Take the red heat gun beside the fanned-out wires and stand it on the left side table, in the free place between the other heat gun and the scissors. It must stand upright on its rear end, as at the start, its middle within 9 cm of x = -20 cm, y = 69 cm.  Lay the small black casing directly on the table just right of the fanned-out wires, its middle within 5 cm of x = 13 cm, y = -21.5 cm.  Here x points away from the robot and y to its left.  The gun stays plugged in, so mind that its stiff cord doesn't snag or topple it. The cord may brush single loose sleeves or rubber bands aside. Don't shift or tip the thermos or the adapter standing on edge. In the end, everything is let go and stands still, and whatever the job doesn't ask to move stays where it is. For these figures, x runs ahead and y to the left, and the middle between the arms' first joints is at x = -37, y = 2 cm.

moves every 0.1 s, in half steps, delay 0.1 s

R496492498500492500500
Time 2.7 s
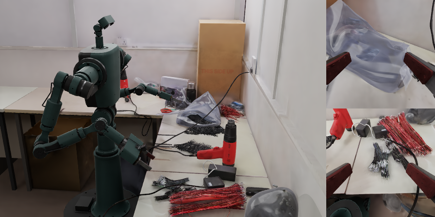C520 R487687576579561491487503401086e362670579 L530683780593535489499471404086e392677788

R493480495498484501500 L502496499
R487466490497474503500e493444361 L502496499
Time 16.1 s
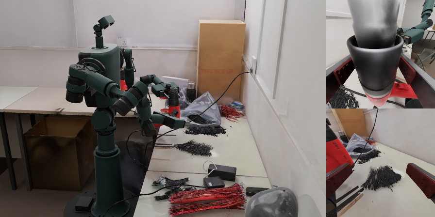C520 R527664646569534564568503426086e473592544 L515649704544518412410502456058e447675819

R560508402487526513500 L474498622500492503490
R559510405487526513500 L478502621503490503490
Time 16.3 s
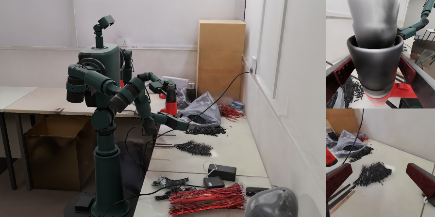C520 R532665636572540557560504420086e470587541 L512648717547518413412501453058e438670830

R560512402490526513500 L481498622500490503490
R561514404490524513500e483480486 L484506619501488504490
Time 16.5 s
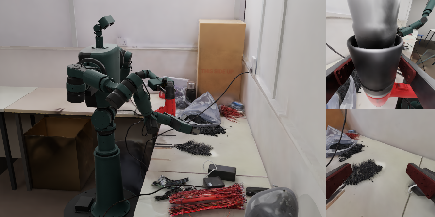C520 R540667623575548545550503414086e468583539 L510647734551517416415501448058e427657847

R565518403490524513500 L489502620500486503490
R565522406495522512500 L493508617501486502490
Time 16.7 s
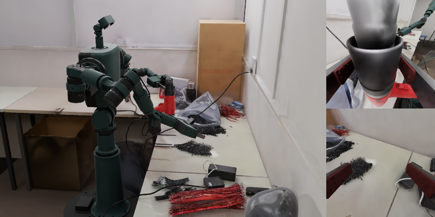C520 R547669612576553536542502409086e466581538 L510646747556517419418501443058e418641857

R568524406495522512500 L497508619503486503490
R566528407495520512500 L493516617502484506490e441344525
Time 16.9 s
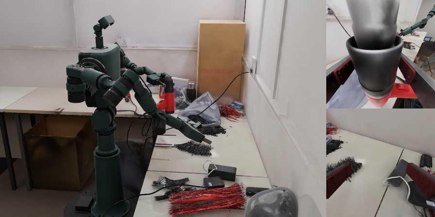C520 R553671604577556531536502407086e466580538 L511646757560517422421501439058e413628862

R569530407495520512500 L493508624500484503490e430382503
R569534410496520511500 L485520618501482504490
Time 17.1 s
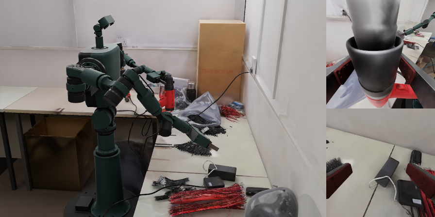C520 R562675591576562522527501404086e467581539 L510646773565517426425499433058e404611864

R568536413496518511500 L485516618504480502490
R570536409496518511500 L484510619501476502490
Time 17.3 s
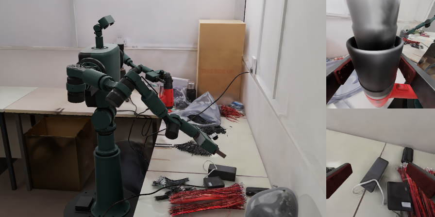C520 R568678584575564517522501402086e468582540 L509647782569518430429500429058e398605863

R568536416499516511500 L479512613501476502490
R559532426498514510500 L473510610500474500490
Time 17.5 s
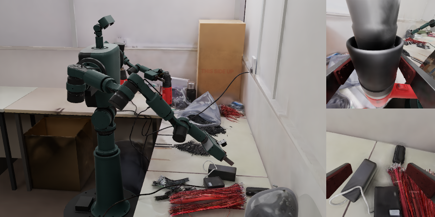C520 R577683572572568510514501401086e471587542 L507648798577518438437500422058e389600859

R555526432498514507500 L468512609500472500490
R542524447498512507500 L462512608501470502490
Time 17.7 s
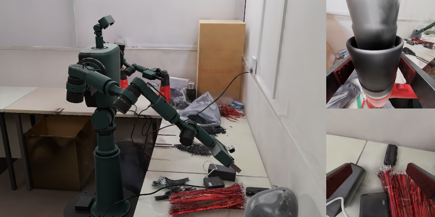C520 R581685566571570507510500400086e473590544 L504649807581518445444500417058e383598856

R536520455498510507500 L458512607501468502490
R527514467499506506500 L453512600500468500490e432504445
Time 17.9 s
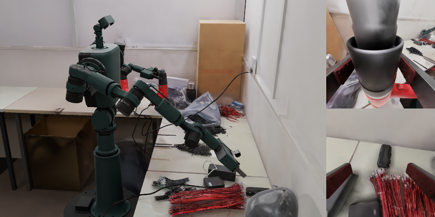C520 R587688559569572503504500400086e476594547 L499650821588519457456500410058e374596849

R518512478 L449514599500468500490e433510441
R508506491 L449514596500468500490
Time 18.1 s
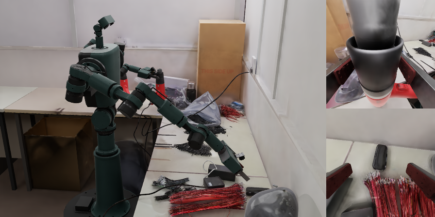C520 R588689557568573502503500400086e477596549 L495651829592519465464500407058e369596845

L449514596500468500490
L448514594500468500490
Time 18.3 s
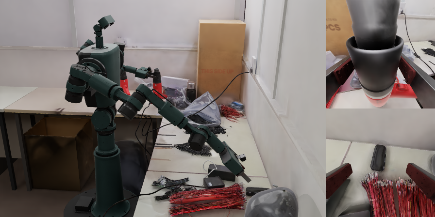C520 R589689556568573502503500400086e477597549 L488653842596519479479500402058e362597838

L451514592500468500490
L458518581500474500490
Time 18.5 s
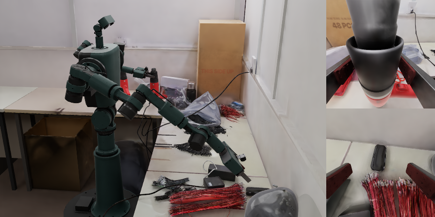C520 R589689556568573502503500400086e477597549 L484655849597519488487500401058e360597835

L461522573500478500490
L469524557500482500490
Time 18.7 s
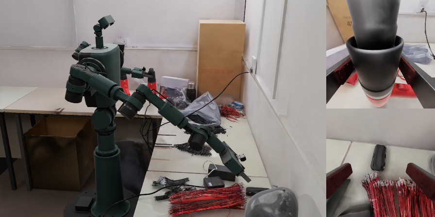C520 R589689556568573502503500400086e477597549 L479657859598519498498500400058e357599831

L474526547500486500490e491528486
L484522534500492500490
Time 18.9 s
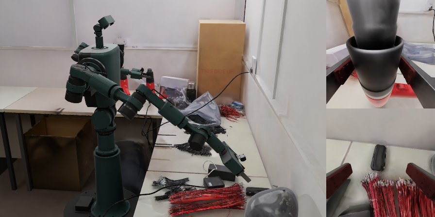C520 R589689556568573502503500400086e477597549 L476659863598519503503500400058e356601830

L489516524502494499490
L495508512
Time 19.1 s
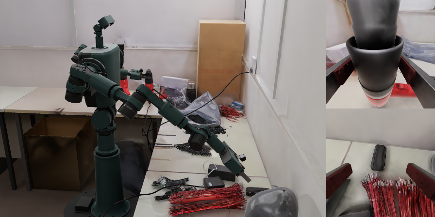C520 R589689556568573502503500400086e477597549 L475662867598519505505500400058e356603829

hold
hold
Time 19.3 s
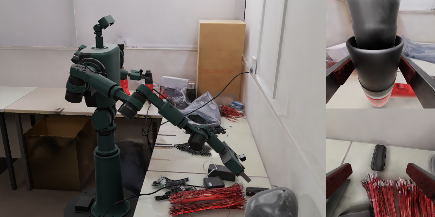C520 R589689556568573502503500400086e477597549 L474662867598518506506501400058e356604829

hold
hold
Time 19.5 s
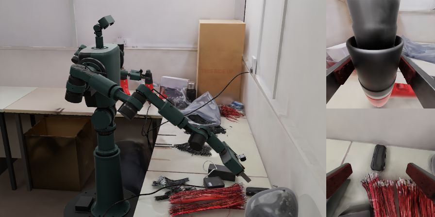C520 R589689556568573502503500400086e477597549 L474662867598518506506501400058e356604829

L500502500
L500506500
L500508500
L500508500
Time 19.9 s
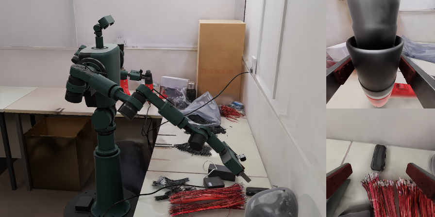C520 R589689556568573502503500400086e477597549 L474663868598518506506501400058e356605829

L500506500
L500504500
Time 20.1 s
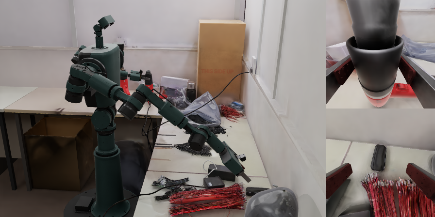C520 R589689556568573502503500400086e477597549 L474664868598518507507501400058e356605829

L502506499
L502508499
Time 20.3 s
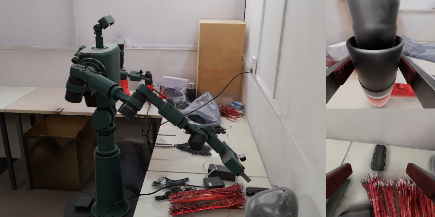C520 R589689556568573502503500400086e477597549 L474664868598518507507501400058e356606829

L500506500
L500506500
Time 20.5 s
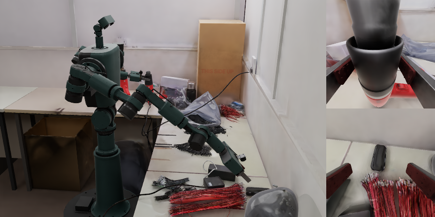C520 R589689556568573502503500400086e477597549 L474665868598518507507501400058e356606829

L500508500
L500506500
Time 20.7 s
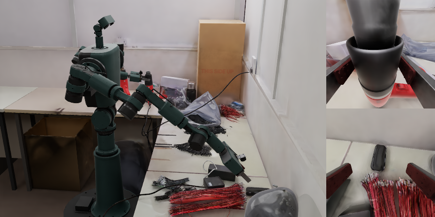C520 R589689556568573502503500400086e477597549 L474665868598518507507501400058e356607829

L499506498
L500508500
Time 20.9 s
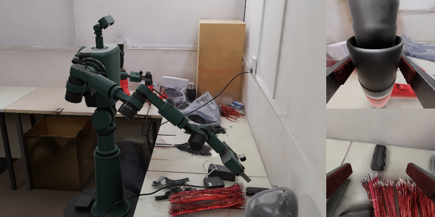C520 R589689556568573502503500400086e477597549 L474665868598517507507501400058e356607829

L500510500
L500510500
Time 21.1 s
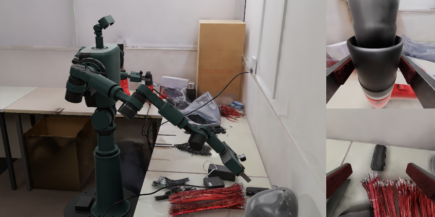C520 R589689556568573502503500400086e477597549 L475665868598516507507501400058e356608829

L500500500
L500500500
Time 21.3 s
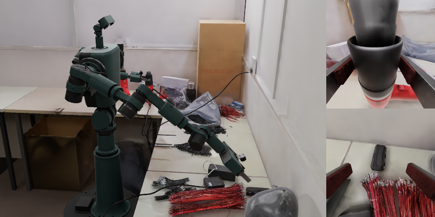C520 R589689556568573502503500400086e477597549 L475665868598516507507501400058e356608829

hold
hold
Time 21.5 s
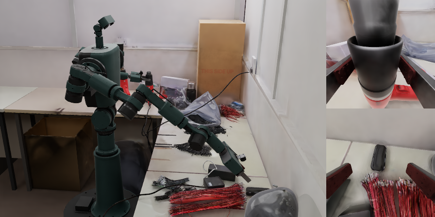C520 R589689556568573502503500400086e477597549 L475665868598516507507501400058e356608829

hold
R510512502498504501500 L500502500500500500528
R521524504498508501500 L500502500500500500528
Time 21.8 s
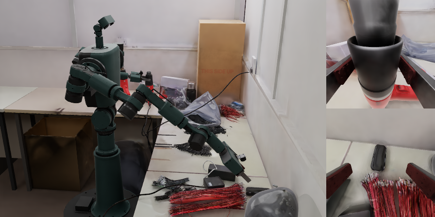C520 R590690556568573501502499400086e478598551 L475665868598517507507501400064e356608829

R530538512498508504500 L500502500500500500521
R534546513498508504500
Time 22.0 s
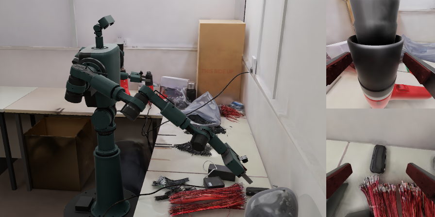C520 R592693556568574499500499400086e480601555 L475666868598517507507501400084e356608830

R527554514497506503500 L480496498
R520556509498506501500 L462494498
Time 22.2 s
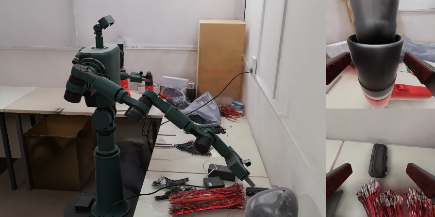C520 R596698557567575496497498400086e483608562 L474665867598516506506501400085e356607829

R511550507 L433484498501500504500
R502544506 L414474496501500507500
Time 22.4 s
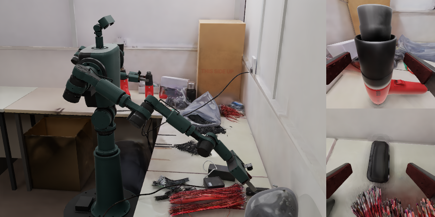C520 R598703558566575495495497400086e484615568 L469665867598517506506500400085e355604827

R500534503 L428460497500500518500
R498526501500500497500 L449446498497500528500
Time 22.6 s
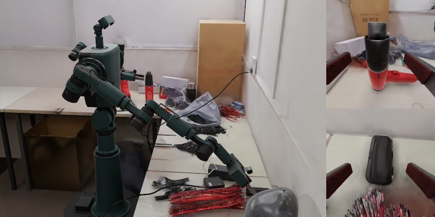C520 R598707558566575494494497400086e484621571 L461661866598521506506500400085e353595824

R500514503 L463450496499500527500
Re499508508 L472460497500500526500
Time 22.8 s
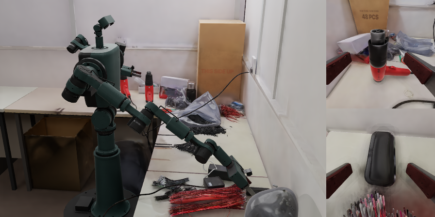C520 R598710559567574495495497400086e484623573 L456655866595531505506500400085e354582822

L480470501500500518500
L486478501500500513500e512456483
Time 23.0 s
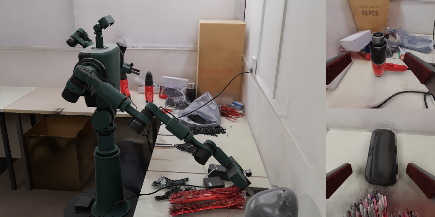C520 R598711559567574495495498400086e484624573 L453651866591540506506501400085e356571819

L493490501499500506500e504482489
hold
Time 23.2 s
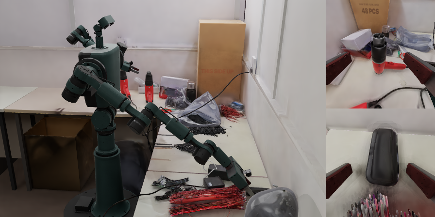C520 R598710559567574495495498400086e484624573 L452649866591542506506500400085e357569818

hold
hold
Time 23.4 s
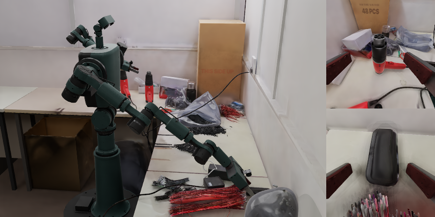C520 R598710559567574495495498400086e484624573 L452649866591542506506500400085e357568817

R500500500500500500460
R499500498500500500460
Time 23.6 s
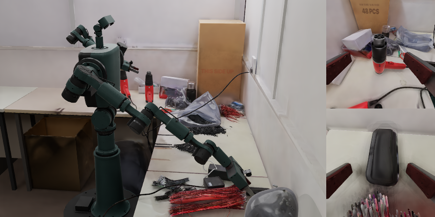C520 R598710559567574495495498400078e484624573 L452649866591542506506500400085e357568817

R500500500500500500460
R502498499500500500460e501504507
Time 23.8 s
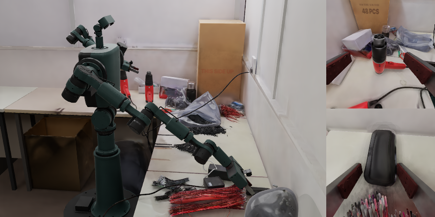C520 R598710559567574495495498400051e484624573 L452649866591542506506500400085e357568817

R498500501501500502460
R500502500500500500460
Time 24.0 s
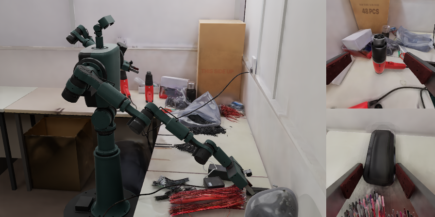C520 R598710558567574495495498400049e484624574 L452649866591542506506500400085e357568817

R500500500500500500460
hold
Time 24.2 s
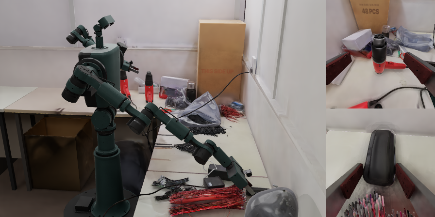C520 R598710558567574495495498400049e484624574 L452649866591542506506500400085e357568817

hold
hold
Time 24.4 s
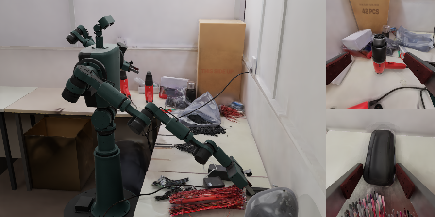C520 R598710558567574494495497400049e484624574 L452649866591542506506500400085e357568817

hold
R500488500
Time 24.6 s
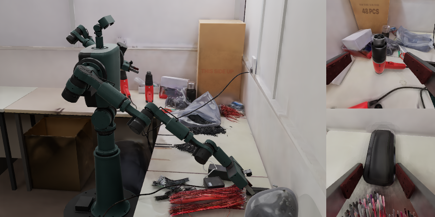C520 R598710558567574495495498400049e484624573 L452649866591542506506500400085e357568817

R500476500
R500460497
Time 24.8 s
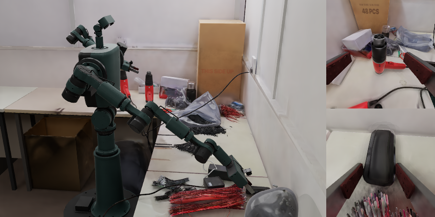C520 R598708560567574495495498400049e484621572 L452649866591542506506500400085e357568817

R497450497
R490442503
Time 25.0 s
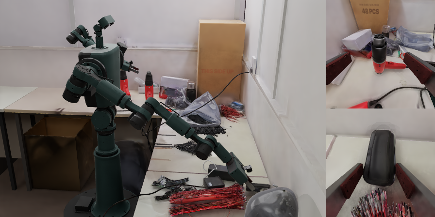C520 R598704560567574495495498400049e484615569 L452649866591542506506500400085e357568817

R485430504499498498490
R467432517497492500490
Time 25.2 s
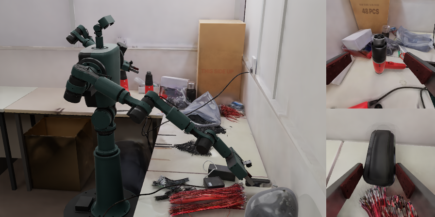C520 R596697560567574496495498400049e484606565 L452649866591542506506500400085e357568817

R449440529498488501490
R430456541500486500490
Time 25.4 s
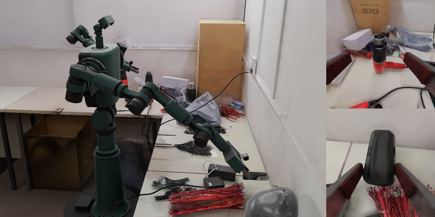C520 R592691563567574498499497400049e482596561 L452649866591542506506500400085e357568817

R417468550502484499490
R408476558500484500490
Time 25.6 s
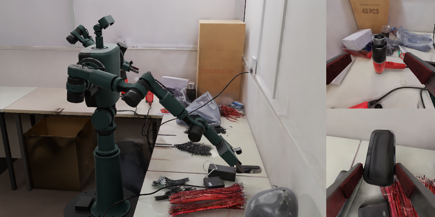C520 R584687568567574502505498400049e479587556 L452649866591542506506500400085e357568818

R407480560500484500490
R408488568500484500490
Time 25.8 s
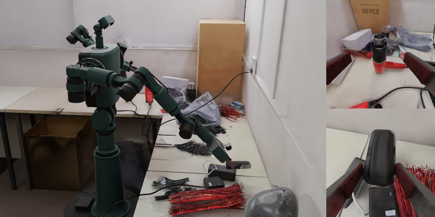C520 R571684576566575507513498401049e475578552 L452649866591542506506500400085e357568818

R411490571500486500490
R412498572500486500490
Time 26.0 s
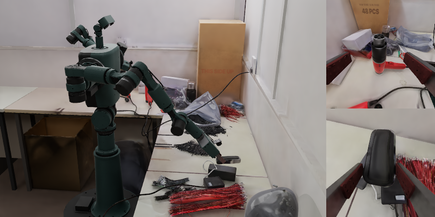C520 R564683583566574509517498401049e474575551 L452649866591542506506500400085e357568818

R411502575500486500490e490482498
R413504577500488500490e497490503
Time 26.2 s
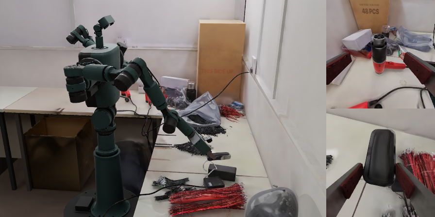C520 R552684593565574514524497403049e472571552 L452649866591542506506500400085e357568818

R414504575501490502490
R416516574500490500490
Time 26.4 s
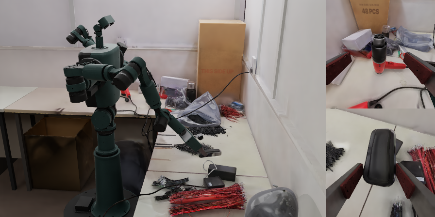C520 R545684598565574516526498404049e472571552 L452649866591542506506500400085e357568818

R419528569500490500490
R435548556501492502490
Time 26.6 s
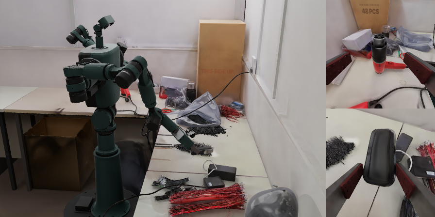C520 R535686608565574519530498405049e475572555 L452649866591542506506500400085e357568818

R453562544501494502490
R469566528
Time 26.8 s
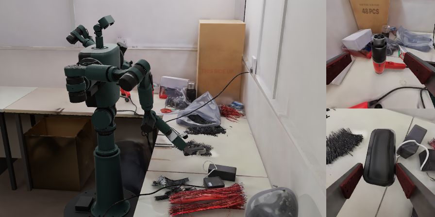C520 R530691612564574521533498406049e477576557 L452649866591542506506500400085e357568818

R478568518
R488558510e514562501
